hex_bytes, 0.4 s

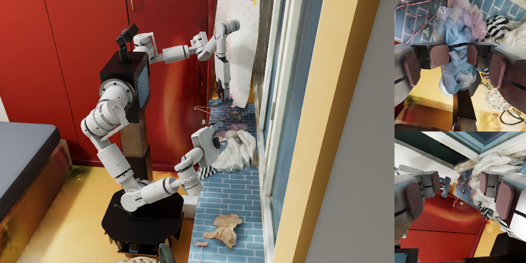R 122 984 1422, 40 27 87, 24 89 -39, 83. L 163 1059 1872, 7 100 -4, 25 -6 -97, 14. Camera 1276, 0 56 83, 100 0 0

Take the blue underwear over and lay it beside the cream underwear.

78167BA5189D7D17D22E176DAD777871B7813A0DDD
